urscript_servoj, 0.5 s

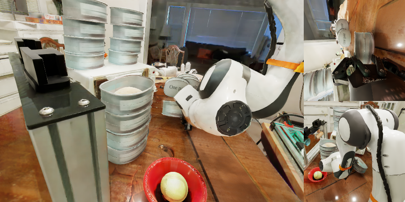R joints 16 26 7 -134 -84 113 69, 497 -12 71, 35 -81 -46, -18 42 -89, 56. Camera 443 549 363, 29 -85 -44, -92 -37 10
servoj([0.2798, 0.4535, 0.1149, -2.3425, -1.4652, 1.9793, 1.2054])
rq_move(93)

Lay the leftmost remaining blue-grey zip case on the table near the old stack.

servoj([0.2791, 0.5025, 0.1102, -2.2965, -1.4627, 1.9531, 1.2067])
rq_move(0)
